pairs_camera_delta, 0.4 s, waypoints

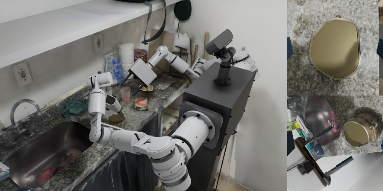R -93 -39 1399, -67 74 -2, 66 61 44, 94. L -165 94 1337, 24 49 84, 83 35 -44, 94. Camera 948, 0 -83 -56

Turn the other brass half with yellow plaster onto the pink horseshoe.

R: position x=+69 y=-49 z=+171 rotation rx=+48.8 ry=-9.9 rz=-5.9 | L: position x=+0 y=+0 z=+0
